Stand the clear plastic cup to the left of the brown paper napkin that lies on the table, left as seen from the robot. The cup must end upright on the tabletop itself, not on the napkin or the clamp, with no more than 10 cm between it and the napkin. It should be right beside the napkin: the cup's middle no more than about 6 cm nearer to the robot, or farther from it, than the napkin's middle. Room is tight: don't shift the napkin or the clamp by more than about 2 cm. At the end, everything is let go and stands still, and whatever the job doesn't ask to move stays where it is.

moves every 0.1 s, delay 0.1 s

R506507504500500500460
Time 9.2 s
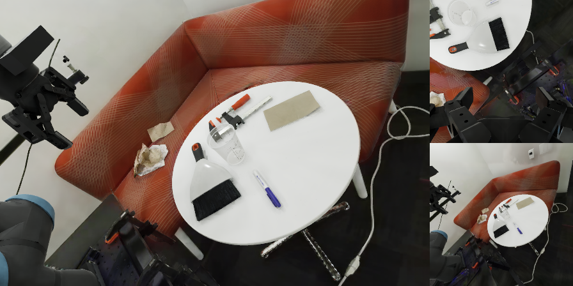C541 R403548336497600501502501400085

R513514508501500500460
R524527516502500500460
R533539522
R543553529503500500468
R550563535504500500482
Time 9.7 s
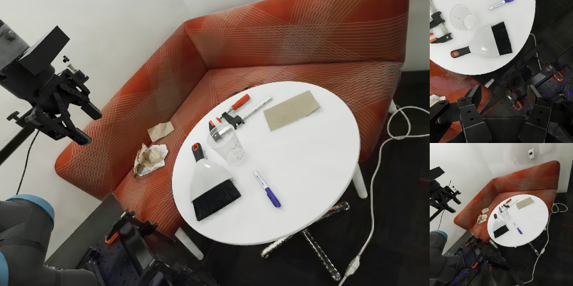C541 R408553340497600502502502400056

R555572538505500499500
R557577540505500499500
R557582541505500499500
R556585541505500500500
R553588540505500500500
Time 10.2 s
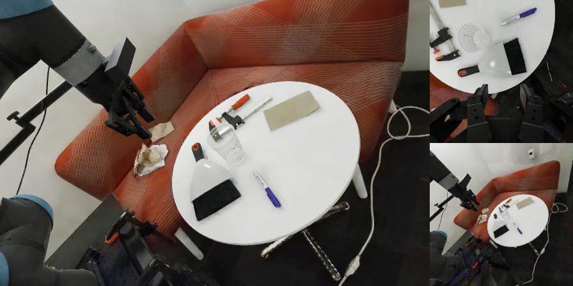C541 R426573351499600507502507400045

R550590538505500500500
R541586533504500500500
R533582528504500500500
R522570521
R513559516
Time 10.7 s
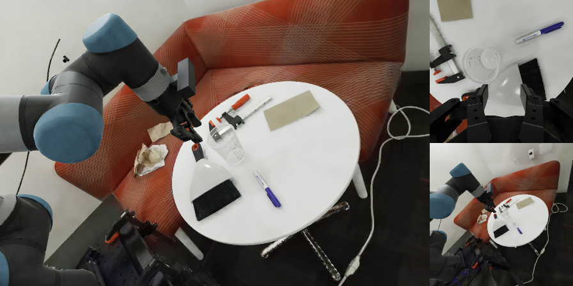C541 R441599362500599512502512401045

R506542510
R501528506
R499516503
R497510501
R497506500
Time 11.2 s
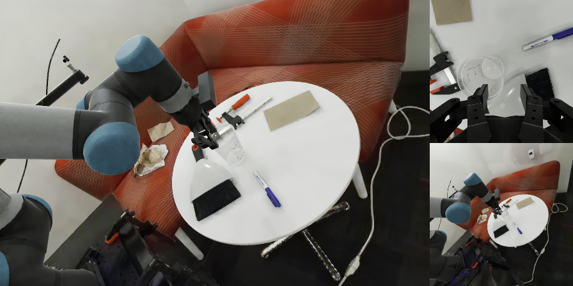C541 R444610365500599513503513401045

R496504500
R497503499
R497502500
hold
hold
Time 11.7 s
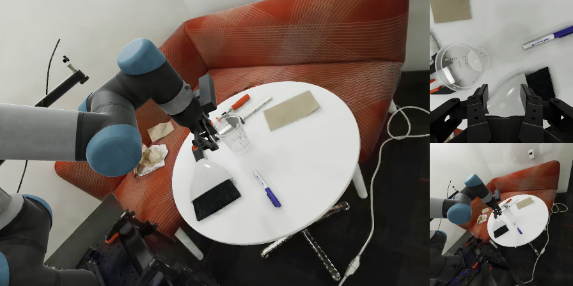C541 R443611365499599513502513401045

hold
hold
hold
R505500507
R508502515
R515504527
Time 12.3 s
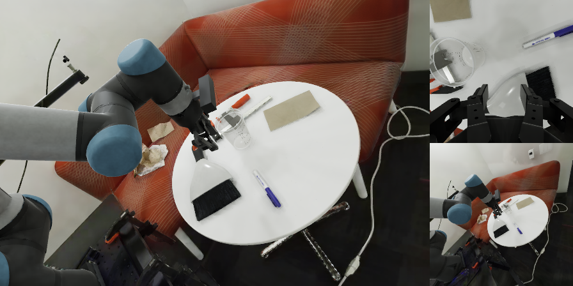C541 R443612365499599513502513401045

R520506537
R521506540
R521506541
R516513532
R511519523
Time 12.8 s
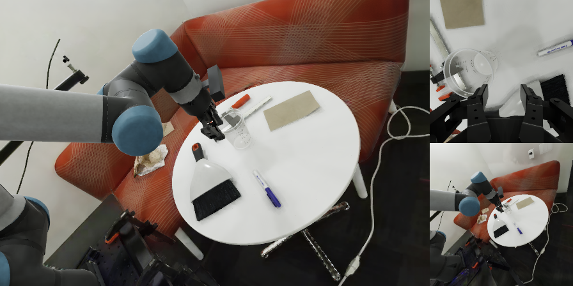C541 R448613375499599513502513401045

R507531515
R504541511
R503540508
R503537506
R502527504
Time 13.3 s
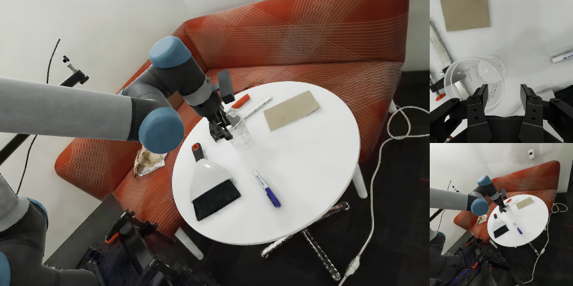C541 R450623380499599513502513401045

R501519502
R501512501
R500507500
R500504500499500500460
R500502500499500500460
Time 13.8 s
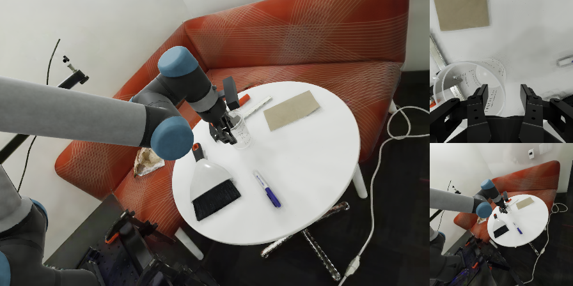C541 R450628381499599513502513401045

R501502500499500500460
R501501500
R501500500500500499463
R501500500500500499477
R501492500500500499491
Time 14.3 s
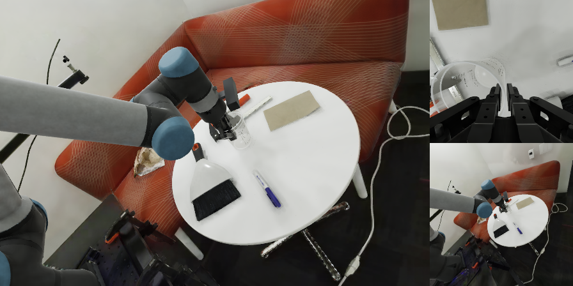C541 R450629381499599512502512401006

R501486500500500500494
R500475499500500500494
R500465500500500500494
R501462500
R501462500
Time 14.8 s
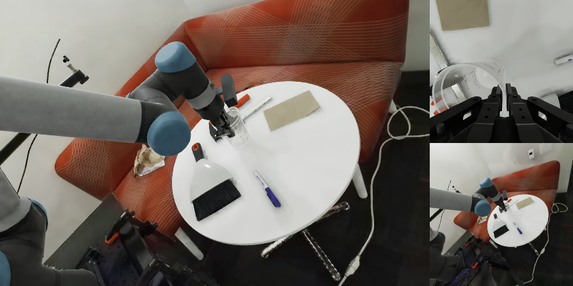C541 R450625381499599512502512401006

R501468500
R501474501
R501482501
R501487501
R501491501
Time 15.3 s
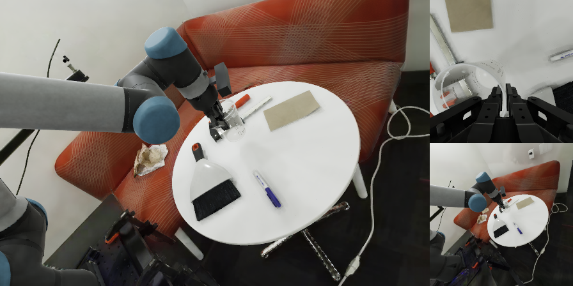C541 R450616381499599512502512401006

R501494500
R501495500
R501496500
R501496500
R501497500
